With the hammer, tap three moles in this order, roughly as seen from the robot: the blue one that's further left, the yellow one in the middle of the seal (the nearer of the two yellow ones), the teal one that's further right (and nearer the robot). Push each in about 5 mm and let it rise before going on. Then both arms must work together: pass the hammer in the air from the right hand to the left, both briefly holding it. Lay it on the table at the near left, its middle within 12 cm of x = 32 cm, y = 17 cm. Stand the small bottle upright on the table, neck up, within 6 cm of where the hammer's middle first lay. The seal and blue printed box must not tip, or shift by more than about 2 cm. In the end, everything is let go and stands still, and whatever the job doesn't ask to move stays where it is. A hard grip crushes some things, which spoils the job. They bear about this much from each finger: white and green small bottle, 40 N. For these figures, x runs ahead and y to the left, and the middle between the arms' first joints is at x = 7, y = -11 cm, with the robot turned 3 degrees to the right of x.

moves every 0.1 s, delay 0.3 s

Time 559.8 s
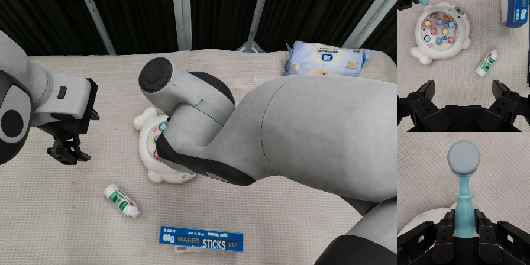C568 R498684330523596516579491439027e544554247 L439643303517599498493500400085e427548188

R494498492497482501490 L503506505500500495500
R494498492498482501490 L504507505500500495500
R493498491498481501490 L504507505500500495500
R495498492497482502490 L504508504499500496500
R495498493497482502490 L504507504499500496500
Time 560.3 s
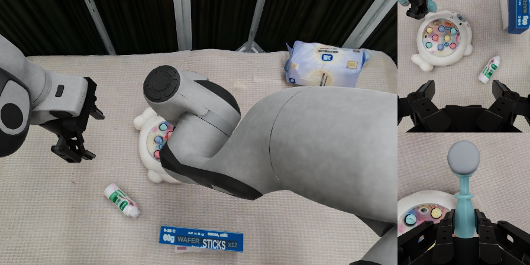C568 R494683327516597519595491470027e545552243 L441646305525597498492500400085e426547193

R494498492497482501490 L504506505500501495500
R494498491497482501490 L503506505500501494500
R494498492497482501490 L503507505500500495500
R495498493498482502490 L504507505499500495500
R494499491498482502490 L505507505500500495500
